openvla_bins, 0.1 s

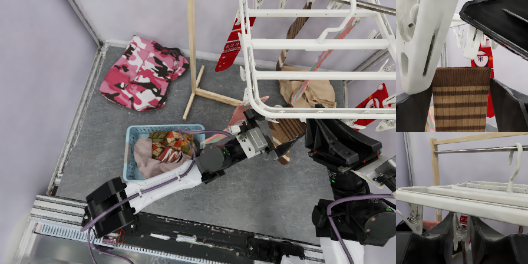R 233 -37 413, -37 -89 -28, 90 -41 12, 18. L 220 -27 493, 76 -50 -41, 43 86 -26, 69. Camera 858, 0 -28 -96

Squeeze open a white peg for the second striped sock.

128 128 128 128 128 128 15 128 127 126 128 128 128 176
